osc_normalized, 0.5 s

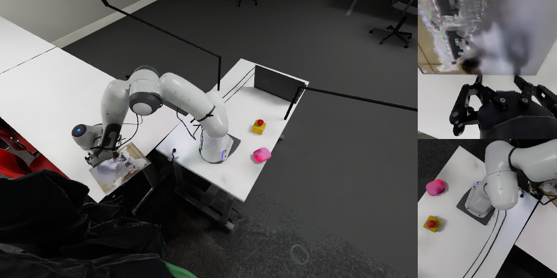R 547 386 -19, 19 -4 -98, 22 98 0, 88. Camera -336 568 1052, 32 -50 -81, -84 -54 0

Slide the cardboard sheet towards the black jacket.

[-0.077, 0.042, 0.000, -0.001, -0.002, 0.080, -1.00]
